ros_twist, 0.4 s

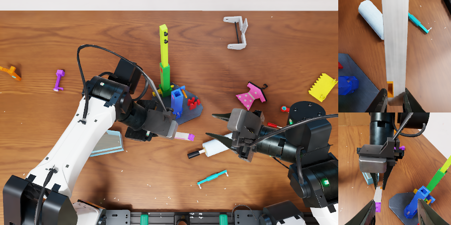R 208 -62 313, 37 86 -34, 93 -33 17, 37. L 230 57 183, -14 -59 -79, -95 31 -7, 14. Camera 29 36 909, 33 0 -94, 0 -100 0

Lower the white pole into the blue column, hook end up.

right_twist: {linear: {x: -0.001, y: 0.000, z: 0.000}, angular: {x: 0.00, y: 0.00, z: 0.00}}
right_gripper: {position: 0.037}
left_twist: {linear: {x: 0.029, y: -0.014, z: 0.045}, angular: {x: -0.23, y: 0.03, z: -0.07}}
left_gripper: {position: 0.000}
